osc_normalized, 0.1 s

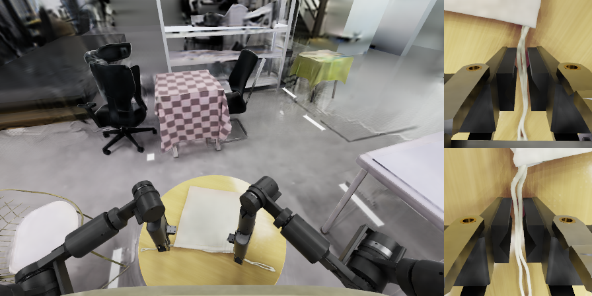R 417 -71 16, 0 1 -100, 90 -43 0, 9. L 461 218 16, 0 -1 -100, -99 -13 0, 9. Base. Camera 115 -1 787, 78 0 -63, 0 -100 0

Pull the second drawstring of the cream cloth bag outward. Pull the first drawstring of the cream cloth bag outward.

[-0.001, -0.006, -0.002, -0.004, 0.009, 0.000, 1.00, -0.003, 0.004, -0.002, 0.005, 0.000, -0.002, 1.00, 0.000, 0.000, 0.000]
